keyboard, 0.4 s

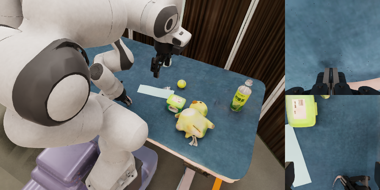R 80 525 615, -1 100 -1, -54 -1 -84, 85. L -77 801 669, 34 91 26, -60 0 80, 1. Camera 830, 0 74 67, 100 0 0

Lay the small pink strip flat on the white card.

L> r45 x1
